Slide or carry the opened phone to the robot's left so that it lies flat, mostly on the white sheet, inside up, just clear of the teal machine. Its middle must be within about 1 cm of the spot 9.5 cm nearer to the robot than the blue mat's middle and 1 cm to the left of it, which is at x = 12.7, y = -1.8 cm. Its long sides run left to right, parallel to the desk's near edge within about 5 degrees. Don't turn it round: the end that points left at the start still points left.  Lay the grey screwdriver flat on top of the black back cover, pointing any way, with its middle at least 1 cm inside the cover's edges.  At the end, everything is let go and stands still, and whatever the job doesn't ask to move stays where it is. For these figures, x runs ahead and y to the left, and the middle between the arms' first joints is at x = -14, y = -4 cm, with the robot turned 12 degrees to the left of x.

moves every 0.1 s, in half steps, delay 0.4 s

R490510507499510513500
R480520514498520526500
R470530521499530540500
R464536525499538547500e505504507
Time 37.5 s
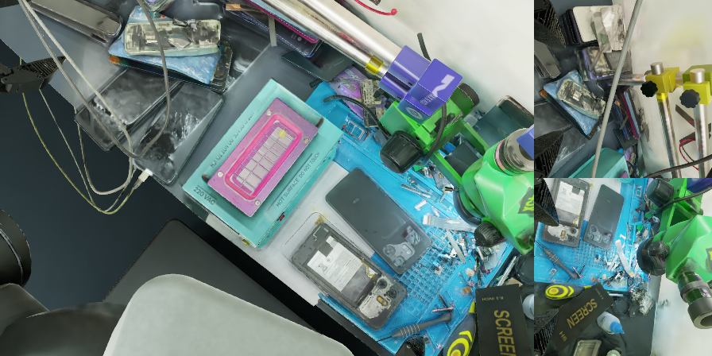C581 R557724231522585548588504452092e550687126 L430723338571558540549500413092e389703230

R461540527498540550500e498506504
R457542522496540547500
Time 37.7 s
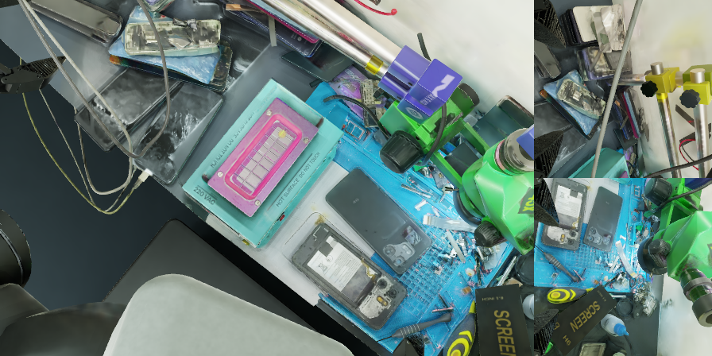C581 R555726232518587546583512445092e550688127 L430723338571558540549500413092e389703230

R459540526498544546500
R456538528498544546500e469528512
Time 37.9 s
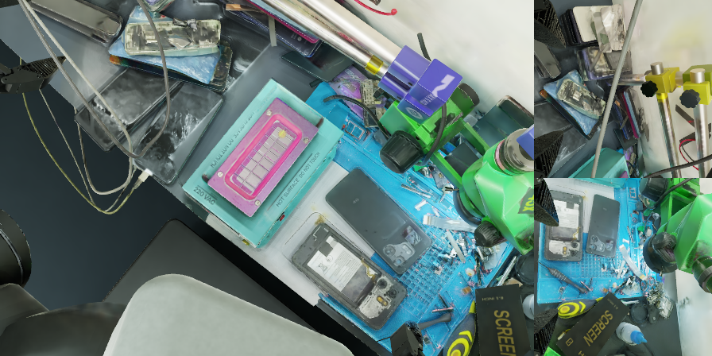C581 R552729236510589545570526434092e550689128 L430723338571558540549500413092e389703230

R459538529495544545500e477522513
R457540525491542543500
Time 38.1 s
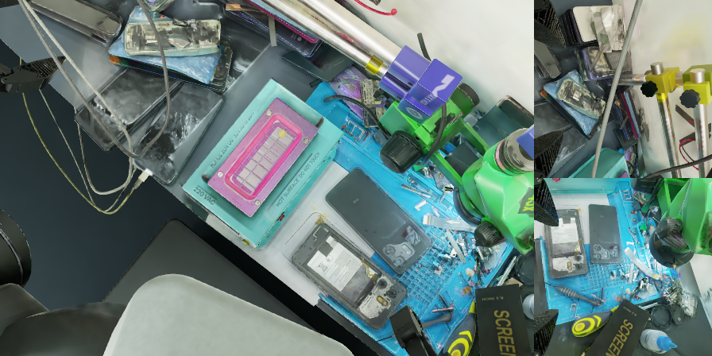C581 R548734238501590543554535424092e547691129 L430723338571558540549500413092e389703230

R456538528491544543500
R456536531490544541500e464534532
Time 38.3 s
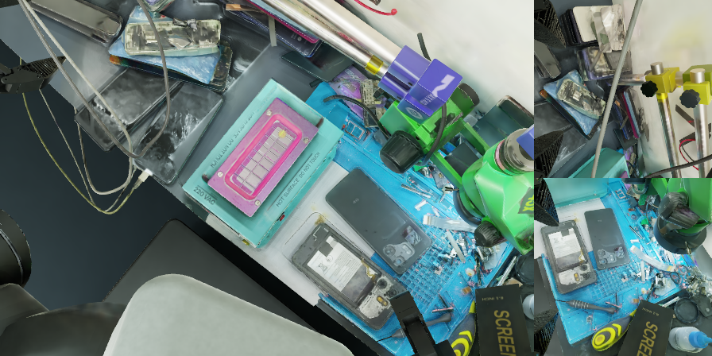C581 R544738241493590543533543416092e543695130 L430723338571558540549500413092e389703230

R457536530485542542500e481528535
R457536530484540543500
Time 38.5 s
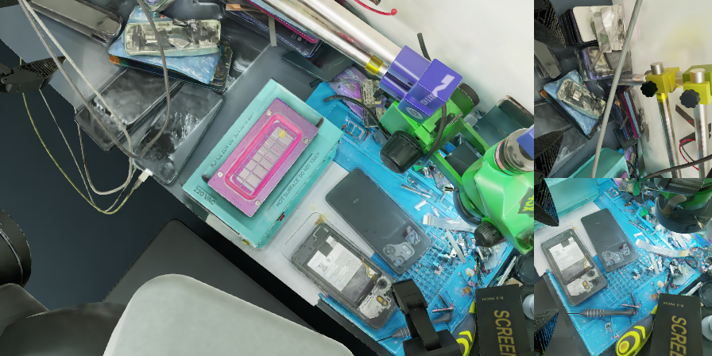C581 R540742243486590541512543410092e539698133 L430723338571558540549500413092e389703230

R457534532485540545500
R460534533483540546500e474528547
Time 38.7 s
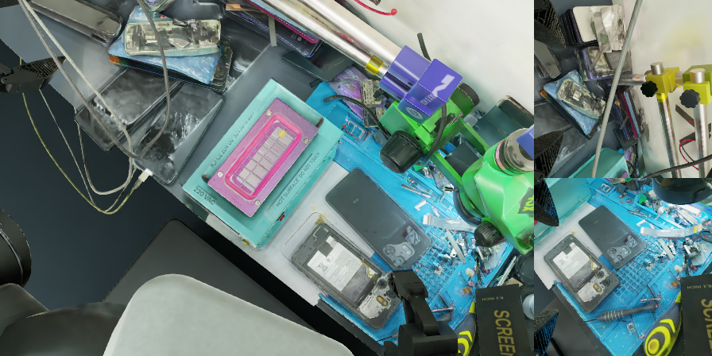C581 R536746246479589541489539409092e535702136 L430723338571558540549500413092e389703230

R466530528484534540500e497518538
R471524525487526534500
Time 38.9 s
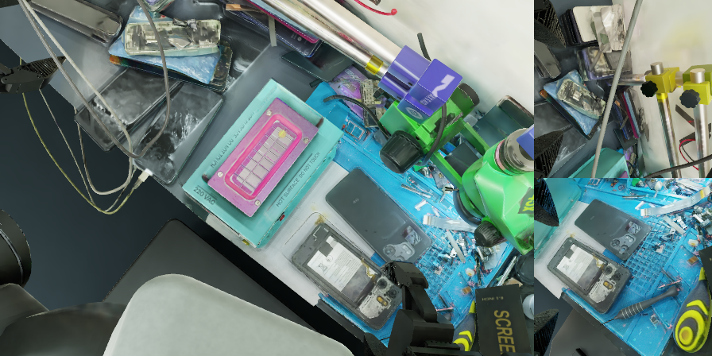C581 R532750249471588539470530410092e531706140 L430723338571558540549500413092e389703230

R476518519491520526500
R485512513494514516500e514502510
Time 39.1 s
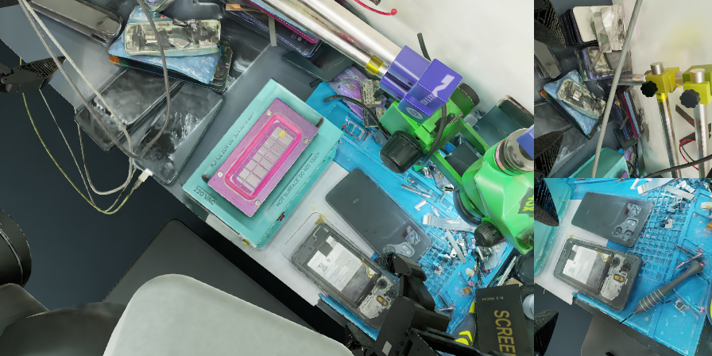C581 R528754252462584538451517414092e527709145 L430723338571558540549500413092e389703230

R493506507497506507500e524498500
hold
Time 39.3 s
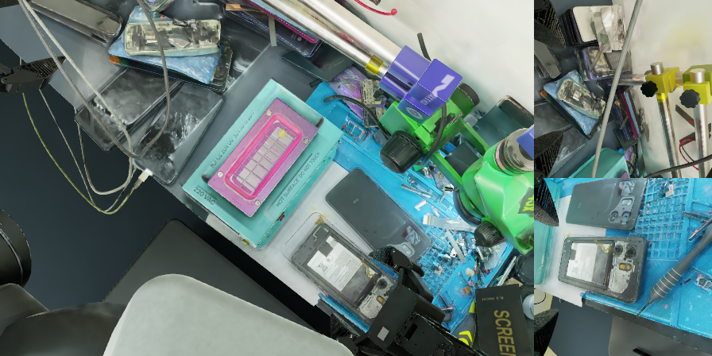C581 R525756254456581538441506419092e526711148 L430723338571558540549500413092e389703230

hold
hold
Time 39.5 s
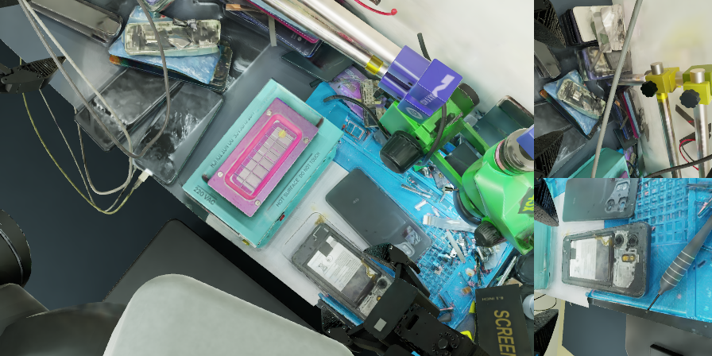C581 R523758256453579539436500423092e526711150 L430723338571558540549500413092e389703230

hold
R516510499
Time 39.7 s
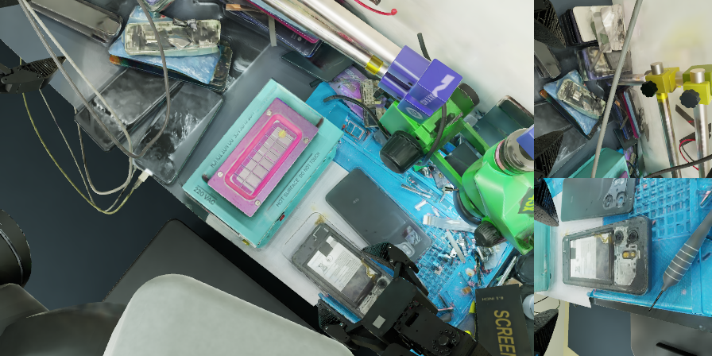C581 R523758256453579539436500423092e527711150 L430723338571558540549500413092e389703230

R529520497
R534530496e544488489
R527534496e550486487
R514532495
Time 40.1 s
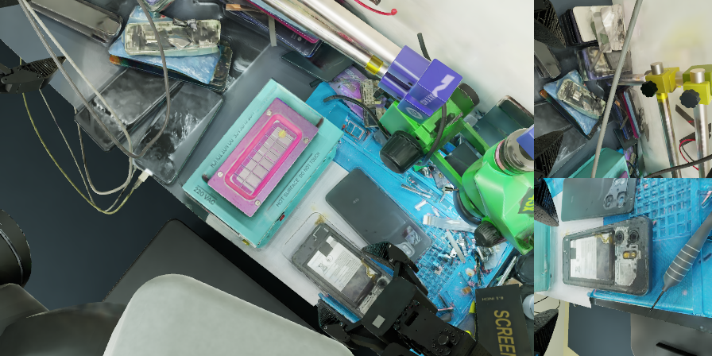C581 R523758256452579539437500422092e528711150 L430723338571558540549500413092e389703230

R502526499
R497518499
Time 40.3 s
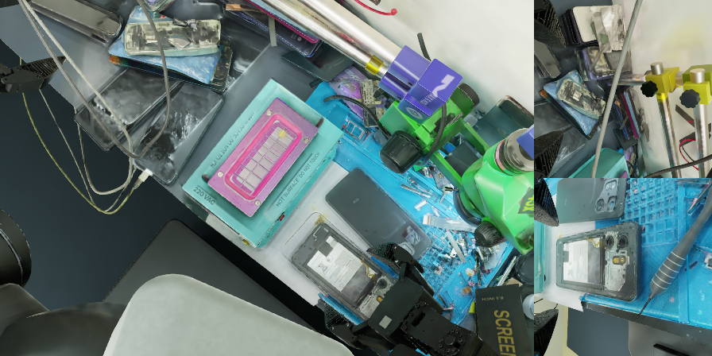C581 R527761256452578540436500423092e531710149 L430723338571558540549500413092e389703230

R499514498e525490495
R497510499e530490494
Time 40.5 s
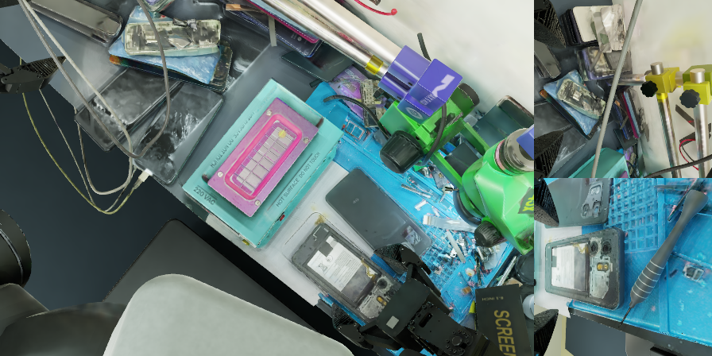C581 R529765255453579539436500423092e534709148 L430723338571558540549500413092e389703230

R501508497
hold
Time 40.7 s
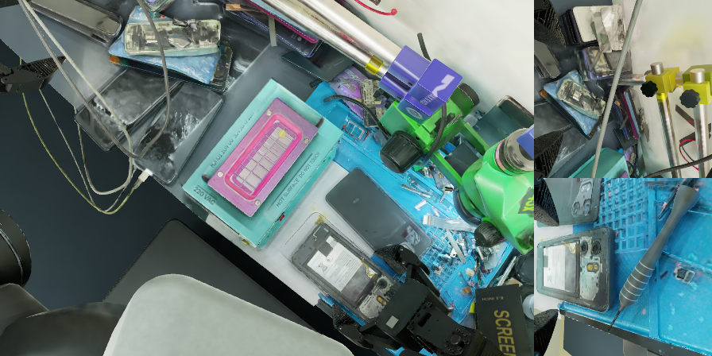C581 R529767255453579539437500423092e536709148 L430723338571558540549500413092e389703230

R500502500
R500502500501500502478e513496498
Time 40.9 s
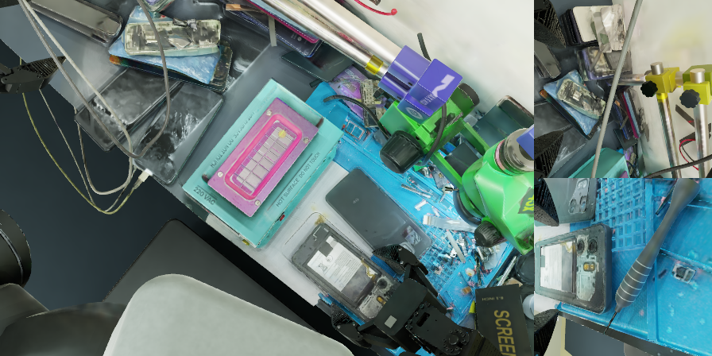C581 R529768255453579539436500423092e537708147 L430723338571558540549500413092e389703230

R500500500501500502478e513496498
R502500499499500498483
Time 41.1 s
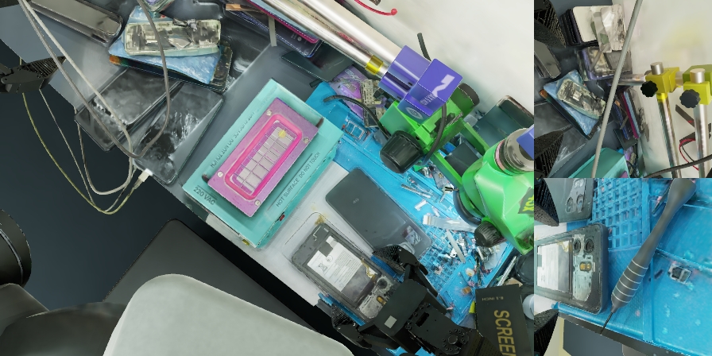C581 R528768255453579539437500423092e538708147 L430723338571558540549500413092e389703230

R500500500500500500492
R498500501501500502492
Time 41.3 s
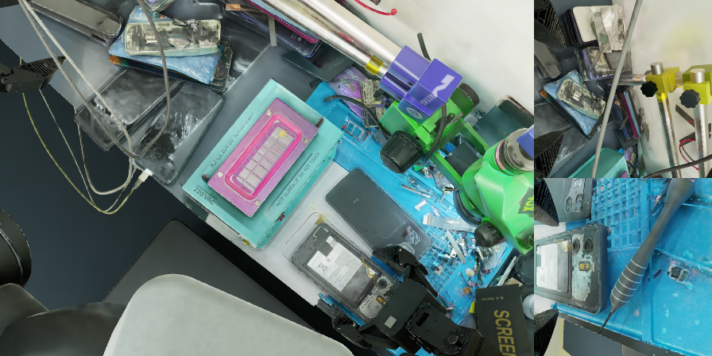C581 R528768256452578540436500423089e539707147 L430723338571558540549500413092e389703230

R500500500500500500492
R502496499
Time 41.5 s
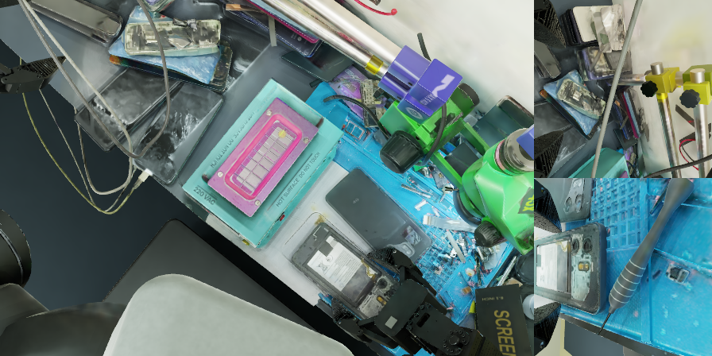C581 R529768255453579539437500423080e540707147 L430723338571558540549500413092e389703230

R500490500
R500484500
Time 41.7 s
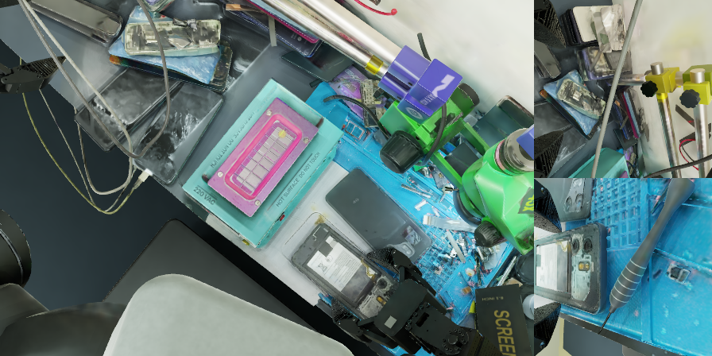C581 R528768255452579539437500423080e540707147 L430723338571558540549500413092e389703230

R499482503
R501488502e516494499
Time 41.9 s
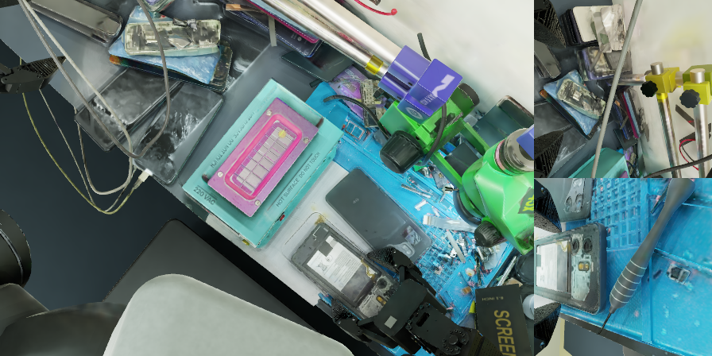C581 R528768255453579539436500423080e540707147 L430723338571558540549500413092e389703230

R502494503e516494499
R499496503
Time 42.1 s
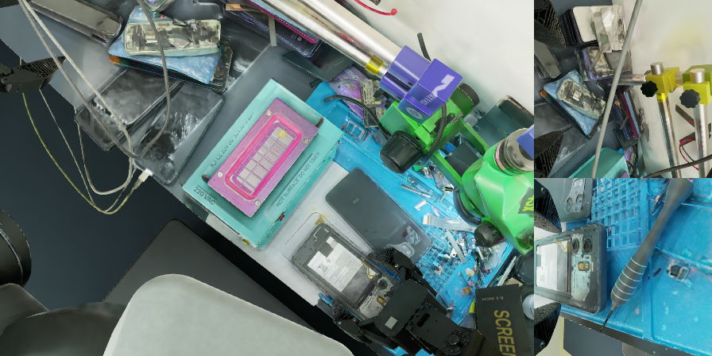C581 R528767255453579539436500423080e540707147 L430723338571558540549500413092e389703230

R497496502
R498496501
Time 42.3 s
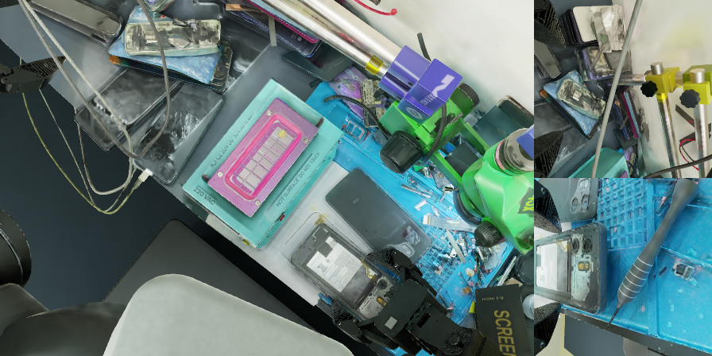C581 R529766255453579539436500423080e541707147 L430723338571558540549500413092e389703230

hold
hold
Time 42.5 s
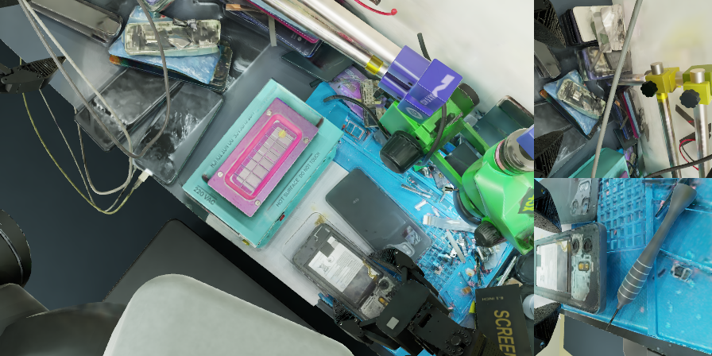C581 R529766255453579539436500423080e542706147 L430723338571558540549500413092e389703230

hold
R488500511
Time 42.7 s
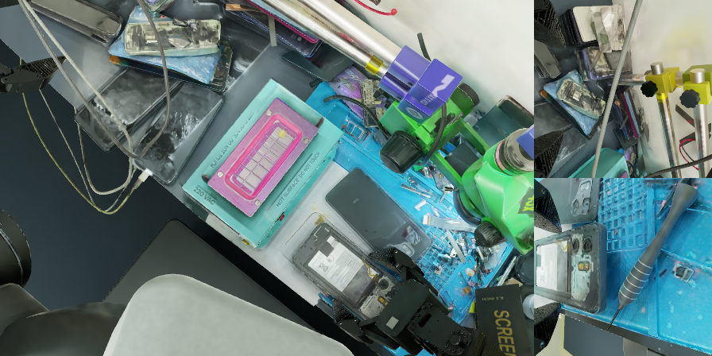C581 R529766255453579539437500423080e542706147 L430723338571558540549500413092e389703230

R476500519
R467498526501498502490
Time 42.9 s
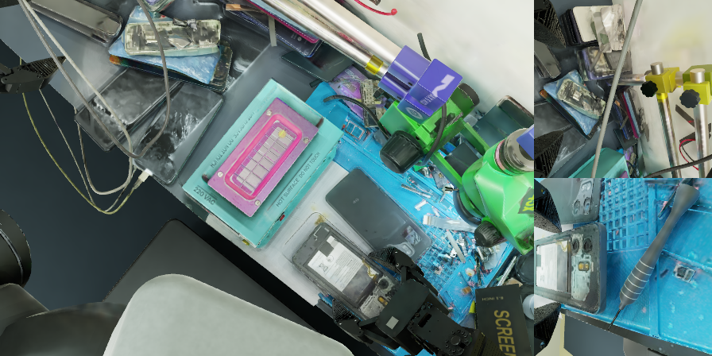C581 R528766255453579539437500423080e542706147 L430723338571558540549500413092e389703230

R465498527
R473506521
R480512516500498500490e510504518
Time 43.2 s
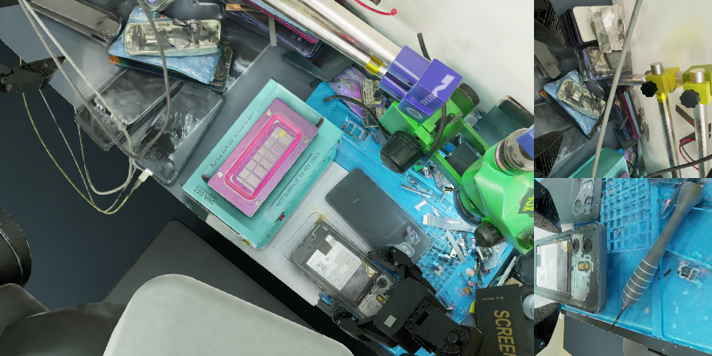C581 R526766257453579539437500423080e541707148 L430723338571558540549500413092e389703230

R491514508e514500510
R498512501
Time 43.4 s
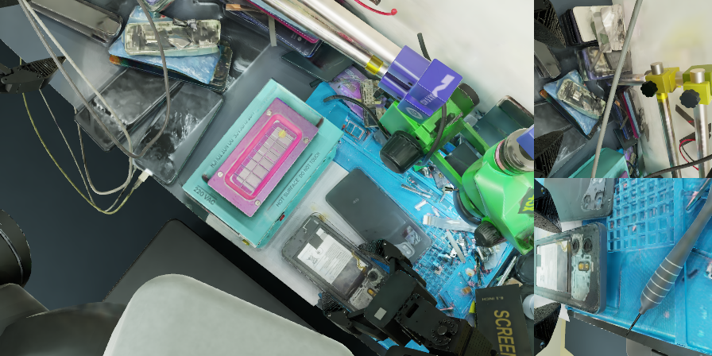C581 R523766259452579539437500422080e541708150 L430723338571558540549500413092e389703230

R502510499498498501514
R502506499498498501513
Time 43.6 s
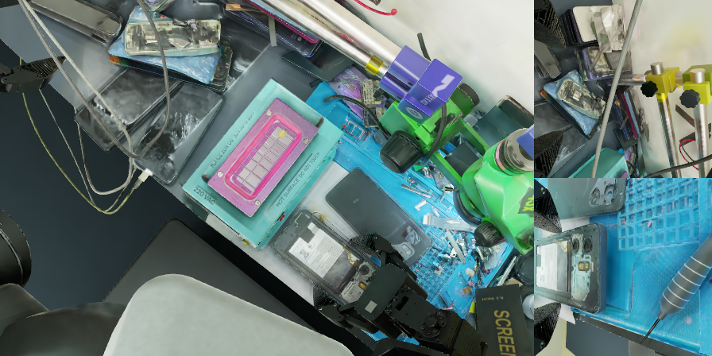C581 R521767261452579539437500422080e541709152 L430723338571558540549500413092e389703230

R503502501500500500511
R501502497500500500505
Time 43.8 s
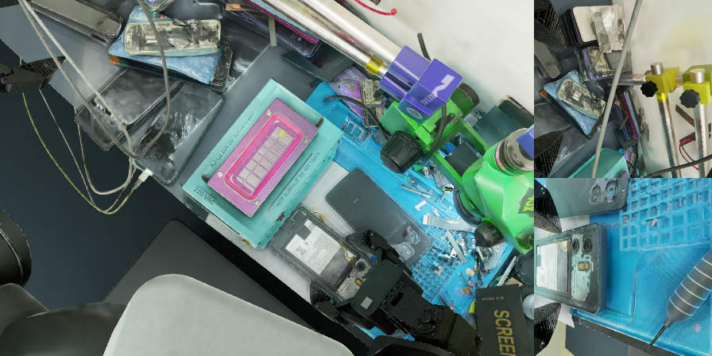C581 R520768261452579539438500422080e542709153 L430723338571558540549500413092e389703230

hold
hold
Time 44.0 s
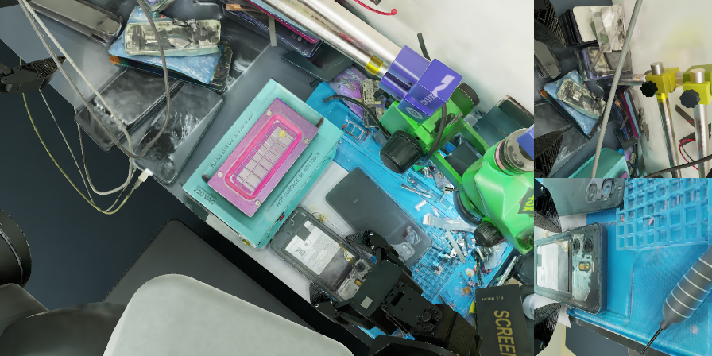C581 R521768262451579538438500421087e542709153 L430723338571558540549500413092e389703230

hold
hold
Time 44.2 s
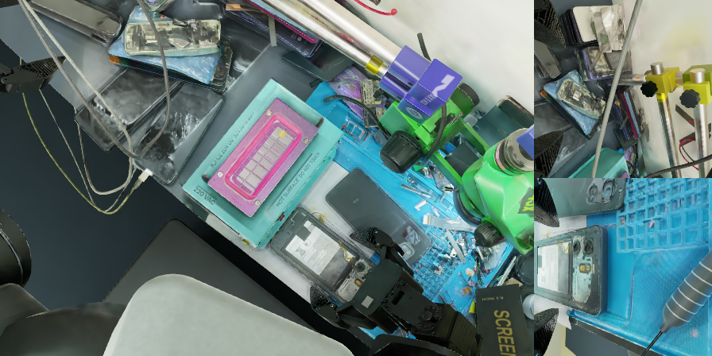C581 R520768262451579538438500421092e542709153 L430723338571558540549500413092e389703230

R502482499
R503464498
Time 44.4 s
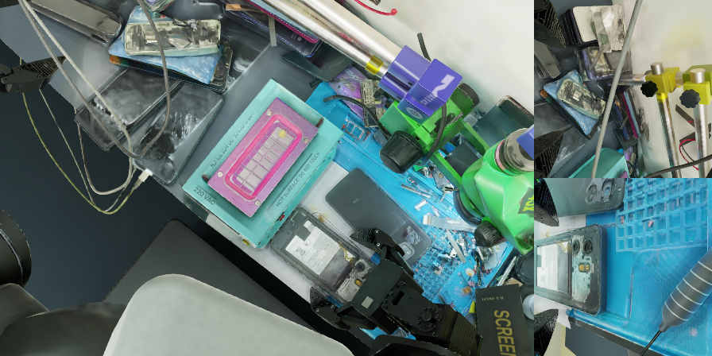C581 R521768261451579538438500421092e542709153 L430723338571558540549500413092e389703230

R516462491508496480500
R529472482513492459500
R525476466515486448500
R524474461519480443500
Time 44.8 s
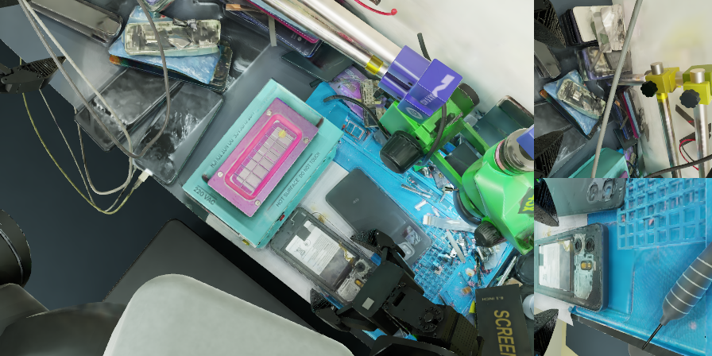C581 R520765261451579537438499421092e543708152 L430723338571558540549500413092e389703230

R524476457517476444460
R522480455512472448460
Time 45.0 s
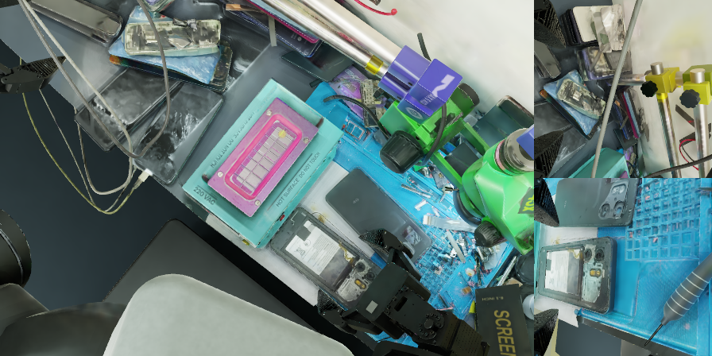C581 R525762259463584541441513421092e545706149 L430723338571558540549500413092e389703230

R525486456506470449460
R528490456502470450460
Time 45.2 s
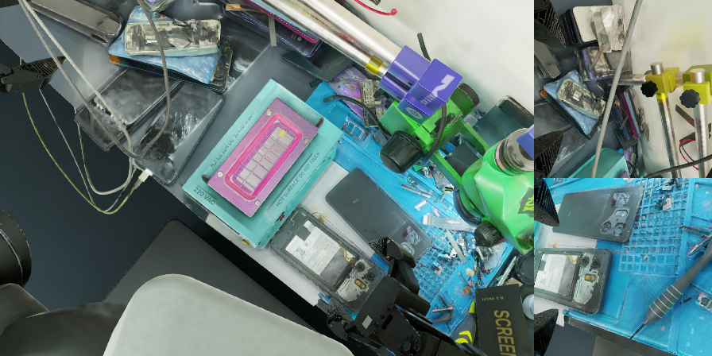C581 R530759256480587546451531419092e548702143 L430723338571558540549500413092e389703230

R528496459493470451468
R529502458489470452479
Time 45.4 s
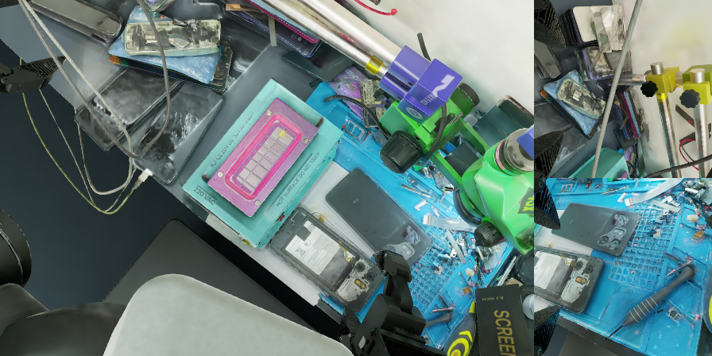C581 R534757252494587549467544417069e552696138 L430723338571558540549500413092e389703230

R534504462483472451490
R536508458476476448500
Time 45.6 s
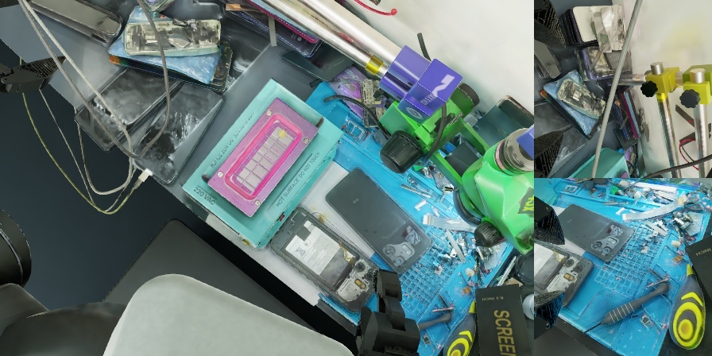C581 R538756248506586550485550415044e555692135 L430723338571558540549500413092e389703230

R531506471481482455500
R525508476481486462500
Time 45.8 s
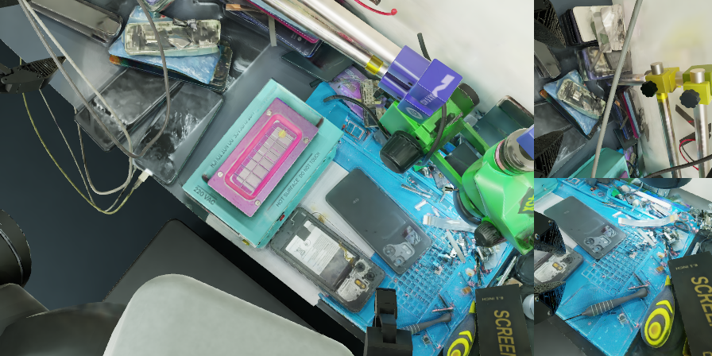C581 R541755244517586548504548412026e557689134 L430723338571558540549500413092e389703230

R517506483486490473500e478514496
R512502489492494481500e475512493
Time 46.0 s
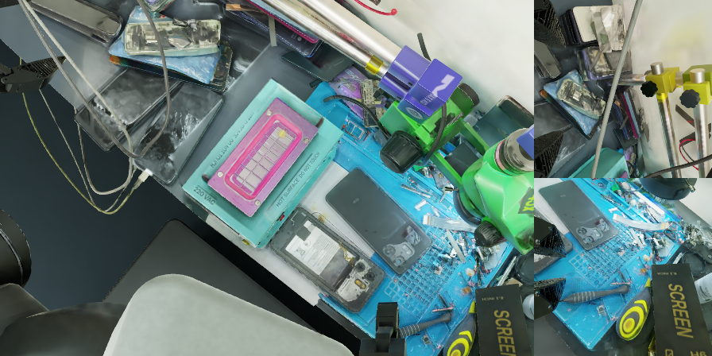C581 R546756239530586542521537410023e558689134 L430723338571558540549500413092e389703230

R506502491496500491500
hold
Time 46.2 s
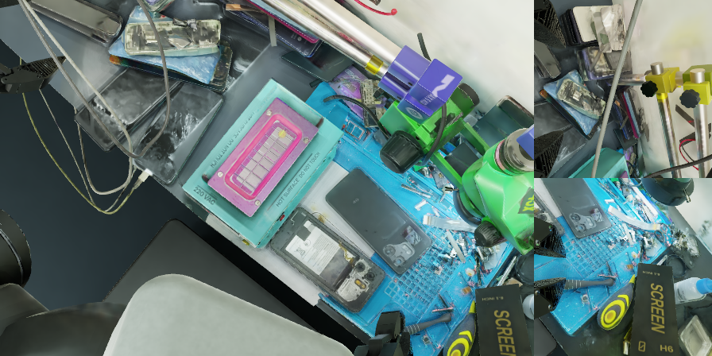C581 R548757236540583538531526409023e557690134 L430723338571558540549500413092e389703230

hold
hold
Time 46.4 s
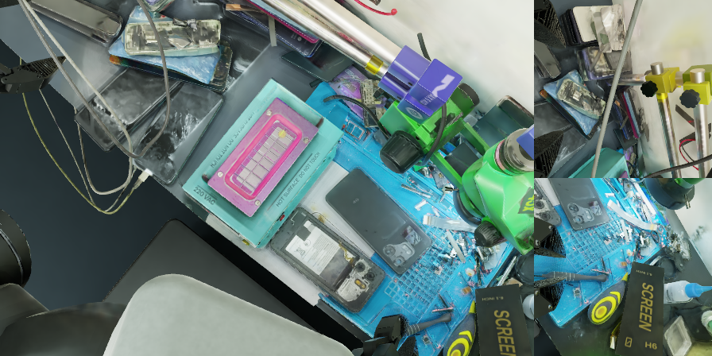C581 R550757235545581536535521409023e555691134 L430723338571558540549500413092e389703230

hold
R501508502
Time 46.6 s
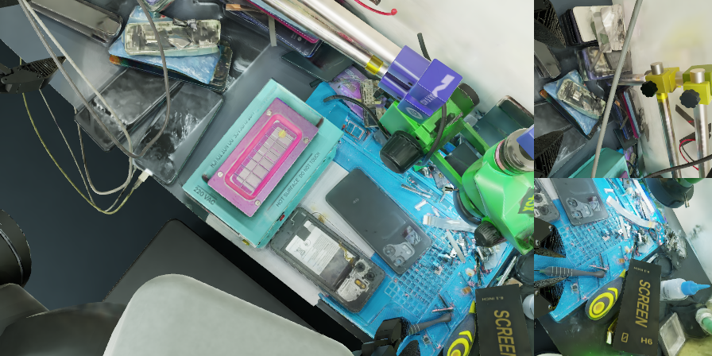C581 R550757234546581536535521409023e554691134 L430723338571558540549500413092e389703230

R501514502
R501518502
R499520503
R498524501e478508493
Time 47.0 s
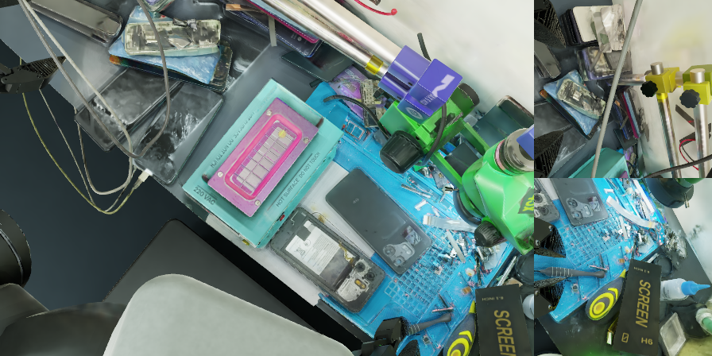C581 R550758234546581536535520409023e554692134 L430723338571558540549500413092e389703230

R497524499e474510491
R501520497
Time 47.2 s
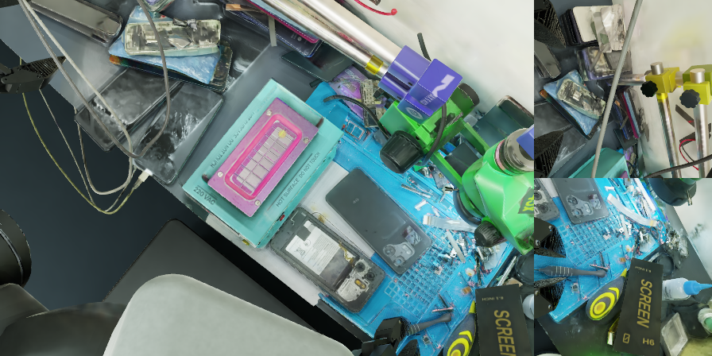C581 R550760235546581536535520409023e554692134 L430723338571558540549500413092e389703230

R502514499
R501510502
